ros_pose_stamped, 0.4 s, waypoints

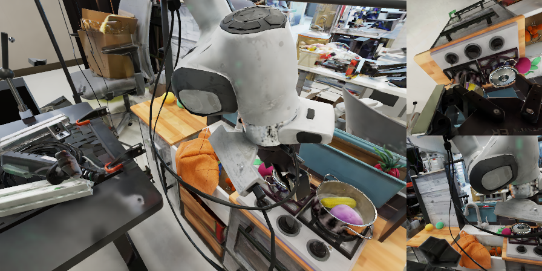R 559 -417 284, 35 -12 -93, 32 95 0, 89. Camera 238 -545 633, 50 63 -60, 79 -62 1
pose: {position: {x: 0.5590, y: -0.4166, z: 0.2838}, orientation: {x: 0.162, y: 0.968, z: -0.031, w: 0.187}}
gripper: {position: 0.0886}

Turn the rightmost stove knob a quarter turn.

finished: true
